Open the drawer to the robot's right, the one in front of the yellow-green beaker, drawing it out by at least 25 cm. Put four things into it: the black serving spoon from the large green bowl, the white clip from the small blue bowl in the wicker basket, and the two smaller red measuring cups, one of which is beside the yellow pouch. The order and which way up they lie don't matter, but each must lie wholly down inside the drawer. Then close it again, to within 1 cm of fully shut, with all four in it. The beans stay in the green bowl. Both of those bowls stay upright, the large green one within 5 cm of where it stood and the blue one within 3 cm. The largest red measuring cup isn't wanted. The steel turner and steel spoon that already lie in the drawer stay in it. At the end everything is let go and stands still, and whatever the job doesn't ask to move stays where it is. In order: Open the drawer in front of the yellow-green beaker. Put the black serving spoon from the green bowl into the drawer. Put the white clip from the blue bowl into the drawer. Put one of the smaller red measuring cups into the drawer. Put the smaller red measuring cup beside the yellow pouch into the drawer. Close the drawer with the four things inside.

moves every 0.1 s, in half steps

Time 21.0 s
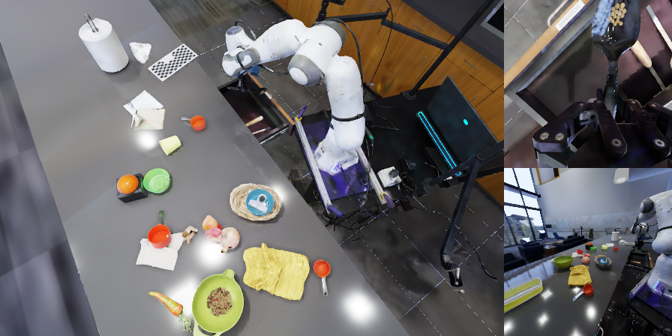C564 R489771494510599498484500401020e550645418

R492636514
R491624499
R492610501
R495582504
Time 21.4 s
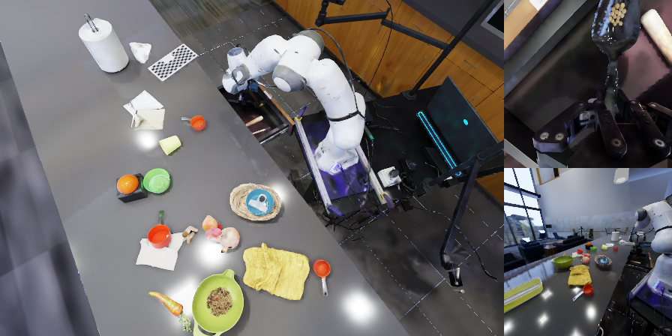C564 R488797494510599498484500401020e539657423

R495568504
R495542504
R495526504
R497506503500500500516
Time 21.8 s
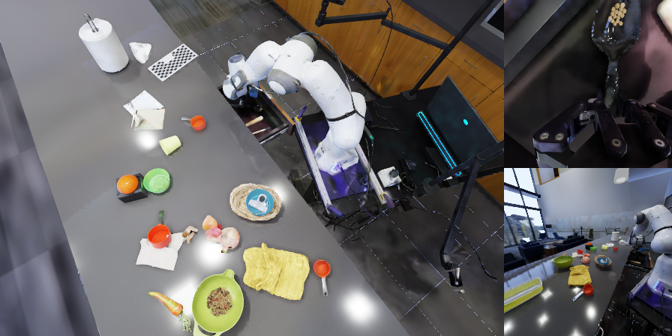C564 R488806494510599498483500401020e535662425

R496500501500500500516
R498500501500500500516
R498500501500500500509
hold
